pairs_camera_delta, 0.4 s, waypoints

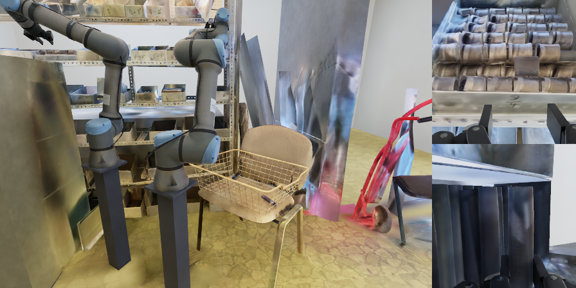R 12 -699 1585, -9 9 99, -3 -100 9, 21. L -1005 -603 1359, -12 19 98, 99 -4 13, 50. Camera 647, 0 -96 -29

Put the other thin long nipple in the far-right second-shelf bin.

R: position x=+1 y=+9 z=+14 rotation rx=-6.8 ry=+0.2 rz=-0.8 grip=+15 | L: position x=+0 y=+0 z=+0 grip=-1
